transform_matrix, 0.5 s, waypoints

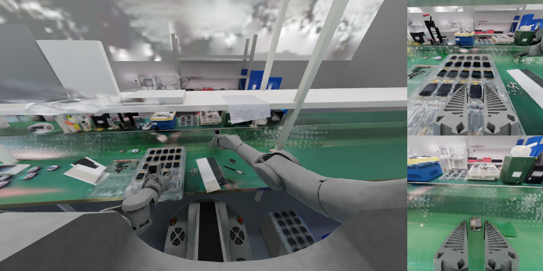R 571 -62 20, 79 11 -60, 14 -99 0, 51. L 205 239 76, 84 10 -53, 12 -99 -1, 47. Base. Camera -239 23 594, 86 -1 -52, -1 -100 -1
right matrix: 0.595 0.140 0.792 0.571 0.080 -0.990 0.114 -0.062 0.800 -0.004 -0.600 0.020; gripper: 0.051
left matrix: 0.527 0.118 0.842 0.205 0.056 -0.993 0.104 0.239 0.848 -0.007 -0.529 0.076; gripper: 0.047
base: 0.000 0.000 0.000

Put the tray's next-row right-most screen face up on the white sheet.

right matrix: 0.594 0.140 0.792 0.572 0.080 -0.990 0.115 -0.062 0.800 -0.005 -0.600 0.020; gripper: 0.052
left matrix: 0.530 0.111 0.841 0.204 0.064 -0.994 0.091 0.231 0.846 0.006 -0.533 0.074
